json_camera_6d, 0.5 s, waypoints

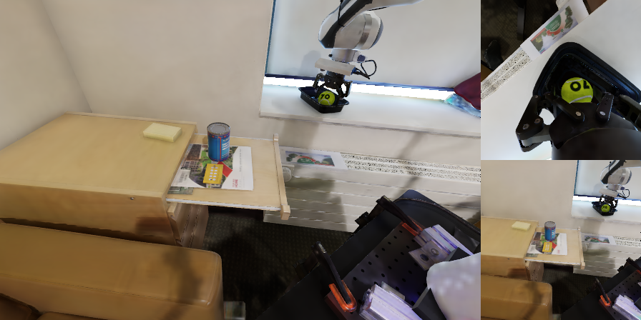R 378 -257 877, -6 77 64, -74 -46 49, 86. Camera 407, 6 -77 -64
{"arm": {"position": [0.378, -0.257, 0.877], "rotation": [-0.667, 0.445, -0.598, -0.743, -0.460, 0.486], "gripper": 0.086}}

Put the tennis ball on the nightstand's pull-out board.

{"arm": {"position": [0.379, -0.257, 0.878], "rotation": [-0.660, 0.450, -0.602, -0.749, -0.459, 0.478], "gripper": 0.086}}
